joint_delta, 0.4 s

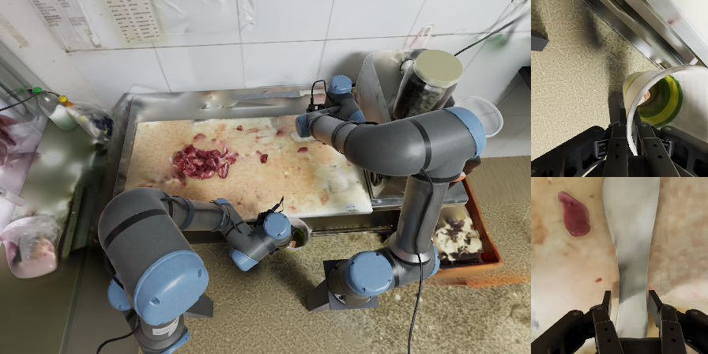R joints -77 -116 -107 -48 90 -69, 589 -331 19, 0 -1 -100, 99 -15 0, 45. L joints -144 -111 -134 -19 91 -95, 161 -114 -42, 9 -10 -99, 64 -75 13, 8. Camera -125 -44 1058, 46 -2 -89, -5 -100 -1

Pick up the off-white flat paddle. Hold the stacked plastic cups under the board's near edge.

R499497498506500503515 L500500500500500500492
